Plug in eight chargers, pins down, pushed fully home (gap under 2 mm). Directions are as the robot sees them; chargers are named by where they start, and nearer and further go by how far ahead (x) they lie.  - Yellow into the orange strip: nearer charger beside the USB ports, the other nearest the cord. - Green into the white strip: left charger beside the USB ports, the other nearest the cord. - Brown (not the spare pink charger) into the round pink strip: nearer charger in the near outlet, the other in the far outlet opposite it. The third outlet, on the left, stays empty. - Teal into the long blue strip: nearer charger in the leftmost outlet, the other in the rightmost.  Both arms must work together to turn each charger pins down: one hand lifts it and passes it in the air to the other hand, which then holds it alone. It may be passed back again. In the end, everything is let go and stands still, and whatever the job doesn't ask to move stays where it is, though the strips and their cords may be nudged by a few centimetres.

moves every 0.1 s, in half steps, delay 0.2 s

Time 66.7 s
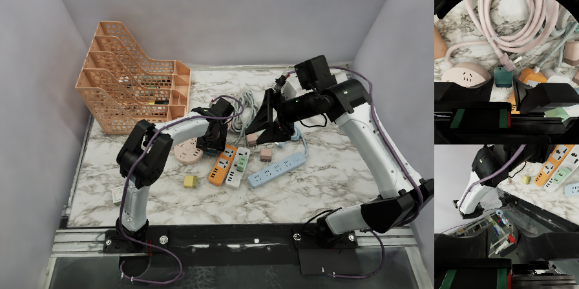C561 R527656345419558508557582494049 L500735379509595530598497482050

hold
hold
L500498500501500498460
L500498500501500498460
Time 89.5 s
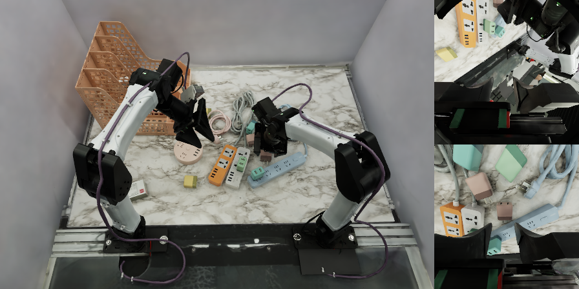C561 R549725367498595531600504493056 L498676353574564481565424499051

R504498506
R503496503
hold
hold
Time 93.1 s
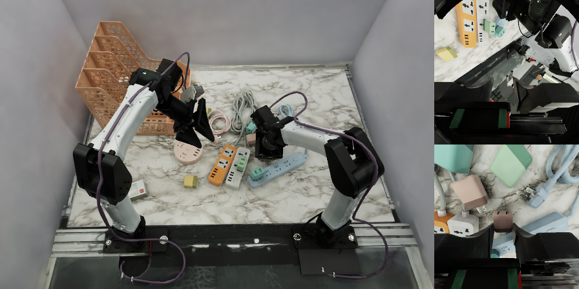C561 R550735369500594534600502493041 L498676353574564481565424499051

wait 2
R498490499
R498482499
R493448501500496504490
R488414501501492507490
R460378506508466521490
R432352513517444536490
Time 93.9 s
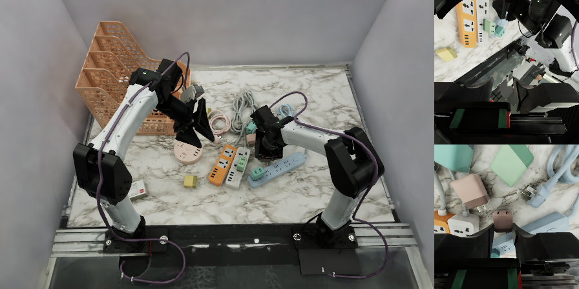C561 R549734368499595533600503494041 L498676353574564481565424499051

R410350505526422545490
R396358497531408547490
R386372479537400545490
R376376472543396546490
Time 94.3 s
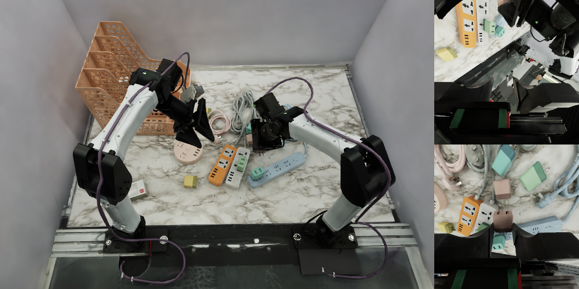C561 R540716369473590535596520522041 L498676353574564481565424499051

R364370460550394549490
R360364450557392553490
R365360439561394554490
R374360429563396555490
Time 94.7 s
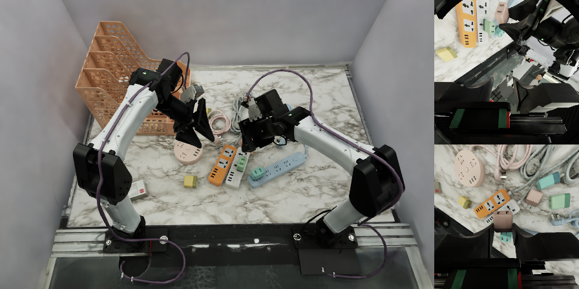C561 R526705363443578527570530565041 L498676353574564481565424499051

R391374426558408551490
R408388427554418546490
R434410443542440537490
R454428457532456530490
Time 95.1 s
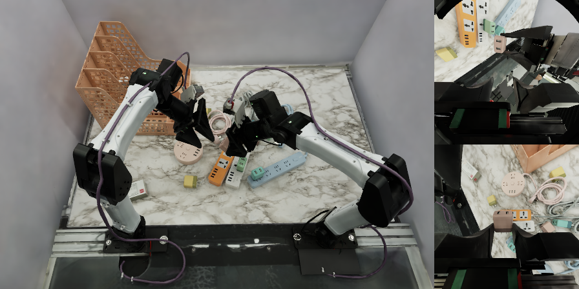C561 R511692354420559511529522593041 L498676353574564481565424499051

R471446471523472522490
R480458480517482516490
R483462484514488513490
R485464484510490511490
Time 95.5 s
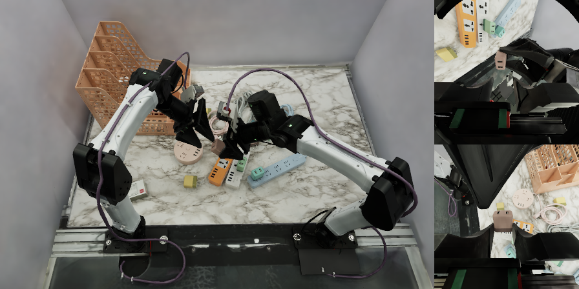C561 R507688351414551504514514598041 L498676353574564481565424499051

R487464485509492513490
R487464485509492513490
R488466488508492510490
R491474491506494507490
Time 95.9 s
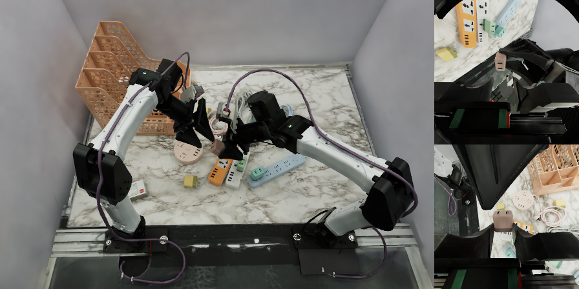C561 R506687350414550504512513598041 L498676353574564481565424499051

R495488498
R498496504
R498496504
R498496504
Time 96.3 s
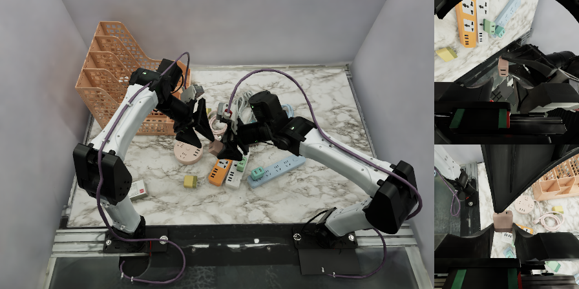C561 R505684348412547502508510599041 L498676353574564481565424499051

R498496504
R498496504
R498496504
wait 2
R501506503
